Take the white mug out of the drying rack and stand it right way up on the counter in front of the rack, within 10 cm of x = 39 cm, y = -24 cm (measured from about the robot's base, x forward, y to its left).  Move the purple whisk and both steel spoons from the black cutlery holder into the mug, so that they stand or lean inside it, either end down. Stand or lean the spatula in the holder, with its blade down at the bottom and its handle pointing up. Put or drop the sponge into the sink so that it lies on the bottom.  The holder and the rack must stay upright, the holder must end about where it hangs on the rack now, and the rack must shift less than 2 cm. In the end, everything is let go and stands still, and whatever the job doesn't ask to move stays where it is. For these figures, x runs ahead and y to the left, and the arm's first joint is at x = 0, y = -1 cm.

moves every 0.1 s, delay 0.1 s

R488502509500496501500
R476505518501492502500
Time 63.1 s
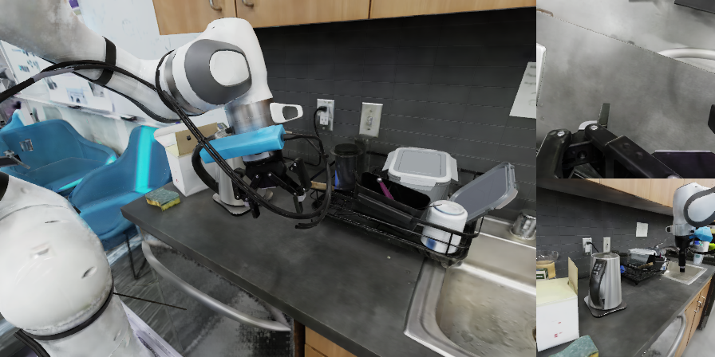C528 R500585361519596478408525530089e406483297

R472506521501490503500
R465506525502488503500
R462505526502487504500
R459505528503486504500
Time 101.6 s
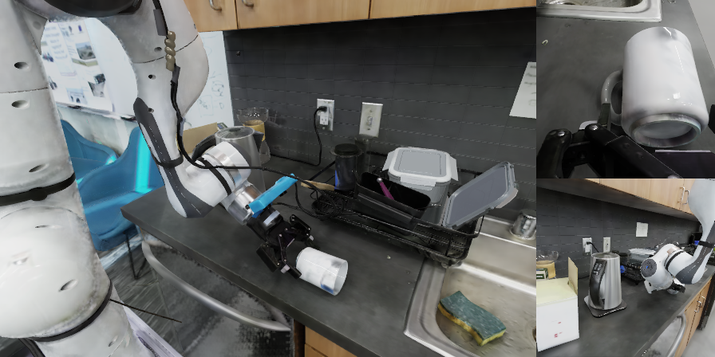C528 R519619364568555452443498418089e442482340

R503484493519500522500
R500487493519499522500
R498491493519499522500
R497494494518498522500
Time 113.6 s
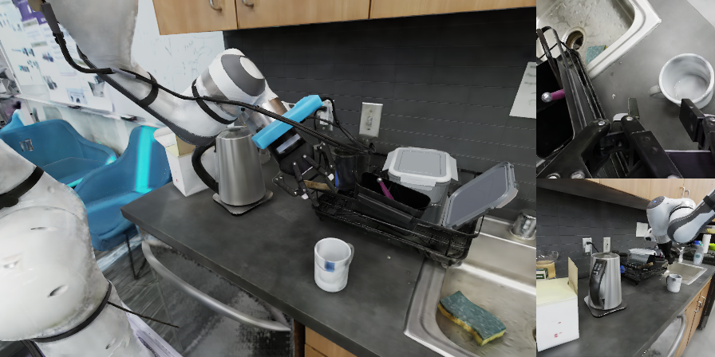C528 R526581374555576464417546469044e417478320

R509482517523519500495
R511483518523519501500
R512485520522519501500
R514486521522518501500
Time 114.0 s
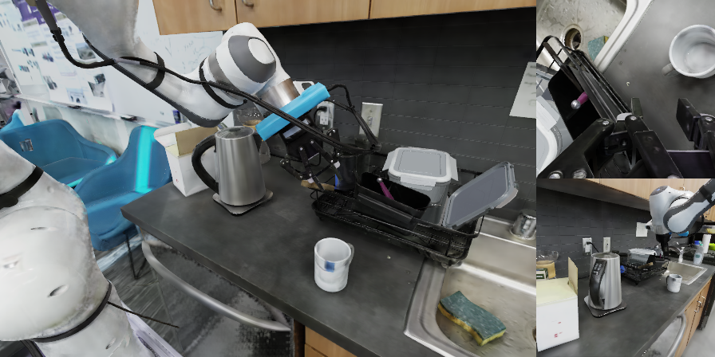C528 R529575379550582473414551496039e417478319

R515489524522518501500
R516492525522518501500
R518493526522519501500
R518494526522519501500
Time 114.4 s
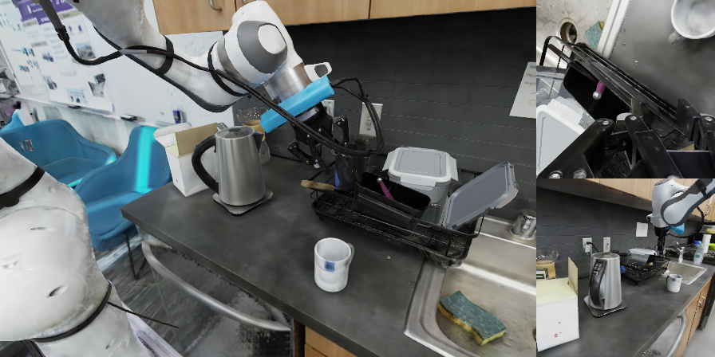C528 R534571385547587483416550522039e419478320

R519497525521518502500
R520501523520517502500
R519511517514512502500
R517518511509507502500
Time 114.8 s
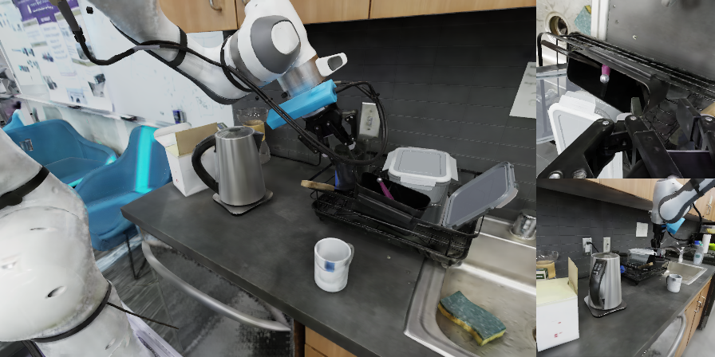C528 R539569391545589493422543546039e422477322

R514522507505504502500
R510518505503502502500
R508515503
R507511502
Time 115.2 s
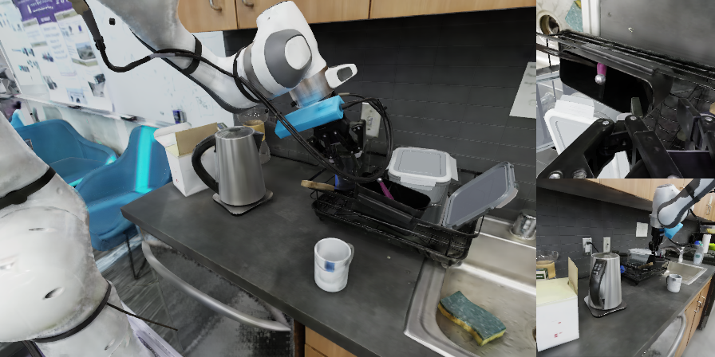C528 R542574393544590496424540552039e427478324

R507510502
R507509501
R507509501
R508509500
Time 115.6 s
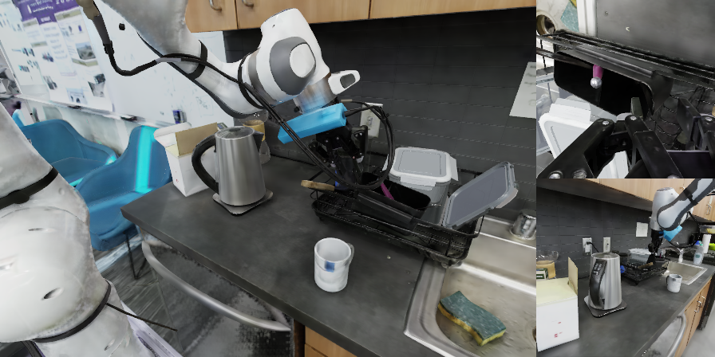C528 R544577393544590497424539552039e429478325

R507508500
R506506500
R505503501
R504501501
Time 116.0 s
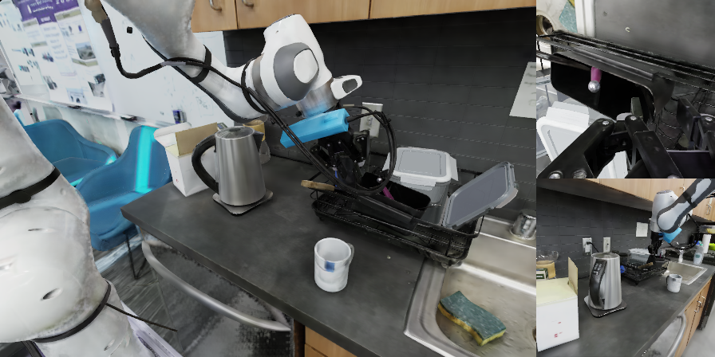C528 R545580393543590497424538552039e431478326

R504500500
R503500500
R503501500
R503501500
R502501501
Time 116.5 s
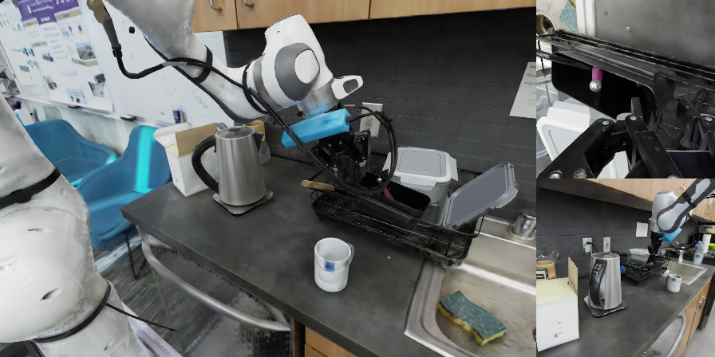C528 R545580393544590497424539552039e431478326

hold
hold
hold
hold
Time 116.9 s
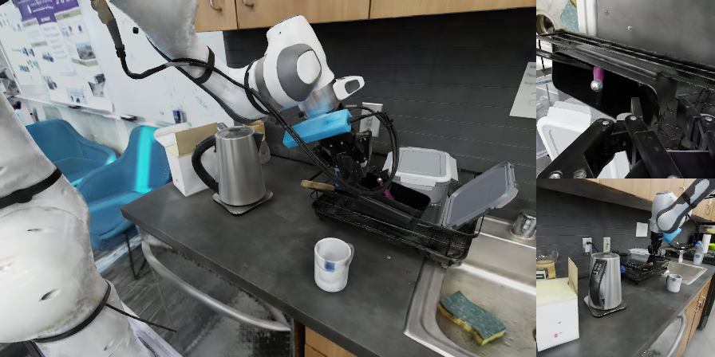C528 R546580393544590497424539552039e432478327

hold
hold
hold
R501500498500500500494
R503501498500500500494
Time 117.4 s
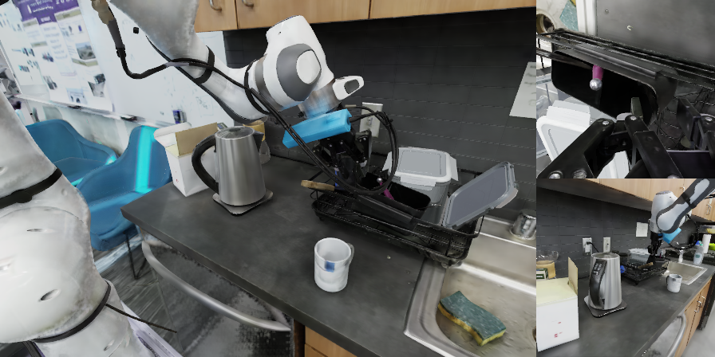C528 R546580393544590497424539552039e432478327

R503501498500500500487
R503501499500500500493
R502501500500500500494
hold
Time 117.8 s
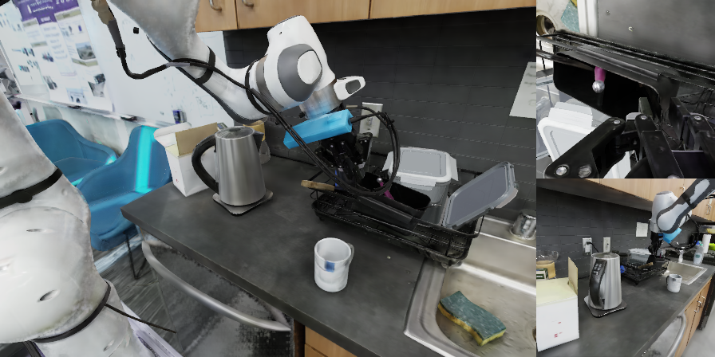C528 R546580393544590496424539552025e432478327

hold
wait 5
R500499499500500500475
R500499499500500500475
R500500499500500500478
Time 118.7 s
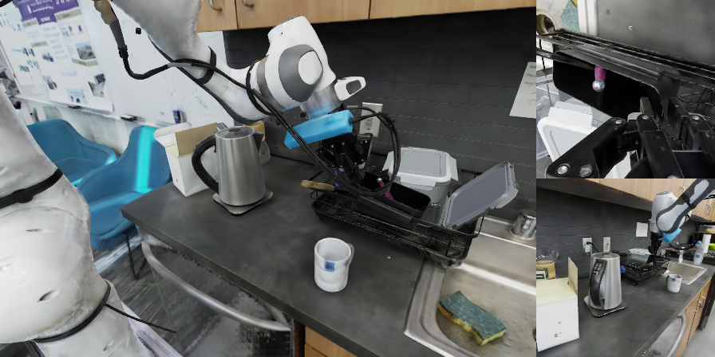C528 R547580393544590497424539552017e432478327

R500500499500500500488
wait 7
R495484500
R491469499
R486453498
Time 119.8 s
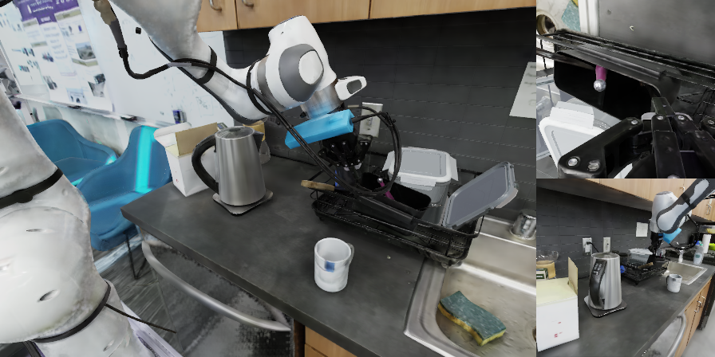C528 R547579393544590497424539553002e432478326

R480441497
R476436496
R475436496
R472443488500500506498
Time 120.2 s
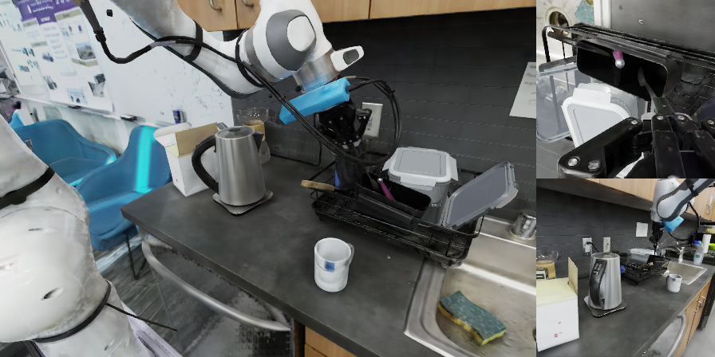C528 R545564393546589496426541553002e425478323

R470450480501502509498
R469470469502504514498
R470487462502506518498
R473499465503505518498
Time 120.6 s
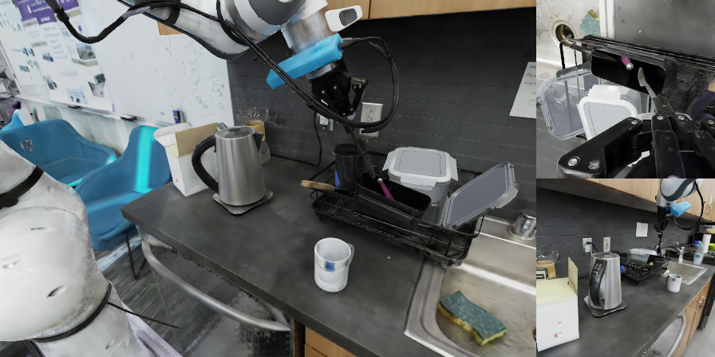C528 R539550386540592495426535557002e418478318

R476511467503506519498
R477518468504506519498
R478520473503505518498
R479522475504505517498
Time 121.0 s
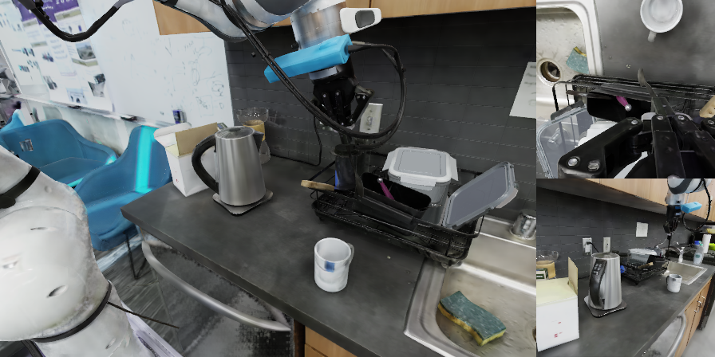C528 R534553374524597494426522564002e416478315

R481523478504505516498
R482522481504504515498
R484519484503503513498
R486515489503502511498
